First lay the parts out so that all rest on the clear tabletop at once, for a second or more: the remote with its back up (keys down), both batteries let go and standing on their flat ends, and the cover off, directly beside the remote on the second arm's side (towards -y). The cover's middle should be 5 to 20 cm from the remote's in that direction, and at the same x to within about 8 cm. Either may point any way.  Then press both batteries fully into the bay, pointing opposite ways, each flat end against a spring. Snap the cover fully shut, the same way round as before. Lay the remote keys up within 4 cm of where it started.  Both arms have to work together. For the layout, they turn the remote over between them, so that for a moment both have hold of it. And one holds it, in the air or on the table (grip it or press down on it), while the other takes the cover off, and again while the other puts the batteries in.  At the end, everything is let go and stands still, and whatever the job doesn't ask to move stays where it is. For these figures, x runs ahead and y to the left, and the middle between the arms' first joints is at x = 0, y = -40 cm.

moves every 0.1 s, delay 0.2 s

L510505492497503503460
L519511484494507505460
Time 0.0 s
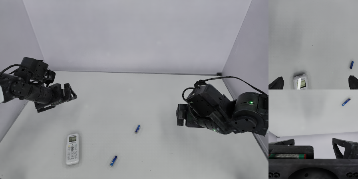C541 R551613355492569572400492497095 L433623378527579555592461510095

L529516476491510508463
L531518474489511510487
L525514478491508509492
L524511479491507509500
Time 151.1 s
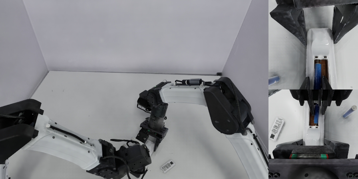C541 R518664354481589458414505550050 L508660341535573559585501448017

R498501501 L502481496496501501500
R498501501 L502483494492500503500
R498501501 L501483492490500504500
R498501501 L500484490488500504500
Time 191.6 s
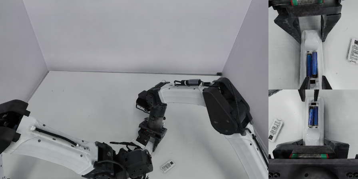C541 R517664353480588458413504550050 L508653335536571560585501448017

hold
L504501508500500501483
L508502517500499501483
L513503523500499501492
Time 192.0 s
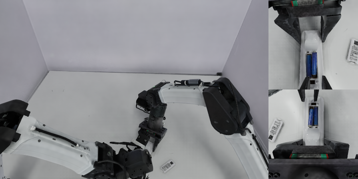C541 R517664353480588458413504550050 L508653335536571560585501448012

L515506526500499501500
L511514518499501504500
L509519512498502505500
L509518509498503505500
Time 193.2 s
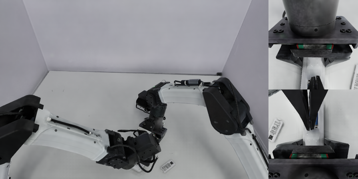C541 R517664353480588458413504550050 L514651347535569564588499453000

L504516499498503504500
L504515499498503503500
L504514499498503503500
L503515499498503503500
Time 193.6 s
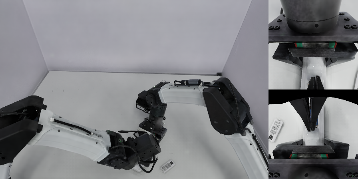C541 R517664353480588458413504550050 L514653347534569564588499453000

L503514499498503503500
L502509500499503502500
L501503501
L501498501
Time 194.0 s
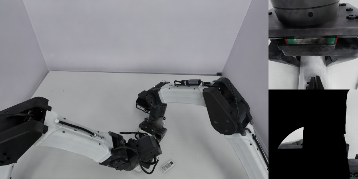C541 R517664353480588458413504550050 L515657347534571562587501452000

L501498500
hold
hold
hold
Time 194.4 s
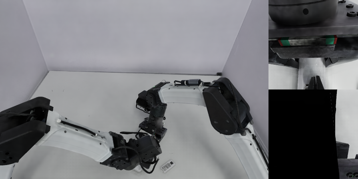C541 R517664353480588458413504550050 L515657347534571561587501450000

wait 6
L499501500
L498504500
L499505498
L498507496
L495508495
L490508496
L489509495
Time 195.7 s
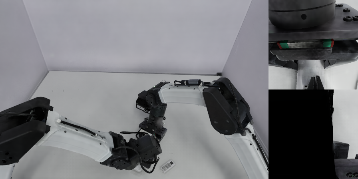C541 R517664353480588458413504550050 L516657347536570562587500450000

L490507494
L491506493
L490507492
L489509490499500503500
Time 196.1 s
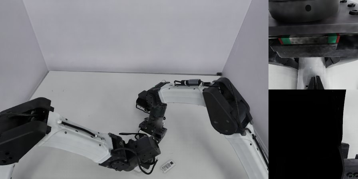C541 R517664353480588458413504549050 L515658348536570562587499450000

L488510489498500503500
L488511489498500504500
L488512488497500504500
L489510490498500504500
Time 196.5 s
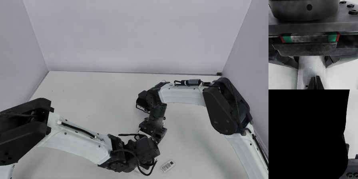C541 R517664353480588458413504549050 L515658347536569563587499451000

L490509491498500504500
L490509491498500504500
L490509491498500503500
L490509491498500503500
L491508492498500503500
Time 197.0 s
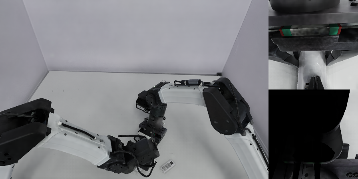C541 R517664353480588458413504549050 L515658347536569563587500451000

L493505495498500503500
L495505498498500503500
L495505498498500503500
L496505499498500503500
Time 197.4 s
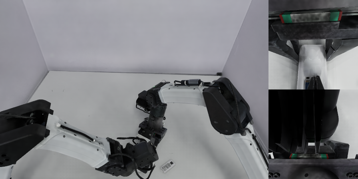C541 R517664353480588458413504549050 L514659345536569563587500451000

L496505499
L497505499
L498504500
L498503500
